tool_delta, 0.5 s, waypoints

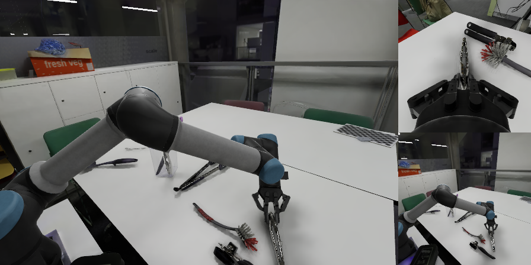R 220 563 477, -10 74 -66, -99 0 14, 21. Camera 587, -3 41 91, 100 6 0

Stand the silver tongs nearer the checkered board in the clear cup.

R501501495500500500479
